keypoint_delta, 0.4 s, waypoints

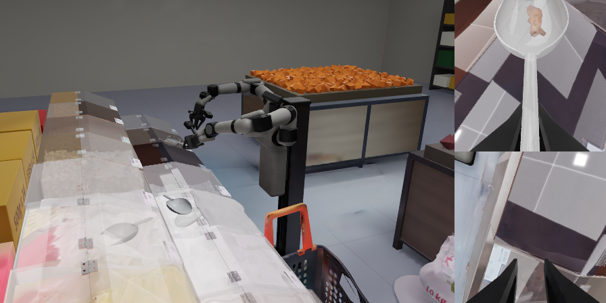R -184 659 2207, -21 95 -23, -70 -31 -64, 25. L -222 702 1996, -63 57 52, 68 9 73, 12. Base. Camera 778, 0 34 94, 100 0 0

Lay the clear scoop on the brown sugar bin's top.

R513498531503501502496498497 L432486476494498494511500512 B500500498
